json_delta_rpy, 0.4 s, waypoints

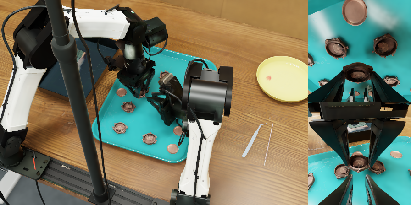R 308 -32 56, 23 93 -28, 97 -25 -4, 14. L 319 12 59, -10 -14 -98, 96 -26 -6, 37. Camera -343 -303 999, 55 22 -81, 38 -93 0

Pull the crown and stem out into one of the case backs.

{"right": {"position": {"x": 6.5, "y": 5.6, "z": 7.7}, "rotation": {"roll": 0.8, "pitch": -1.1, "yaw": 0.5}}, "left": {"position": {"x": 5.8, "y": 2.6, "z": 16.4}, "rotation": {"roll": -0.7, "pitch": -2.1, "yaw": 1.0}, "grip": 0.27}}
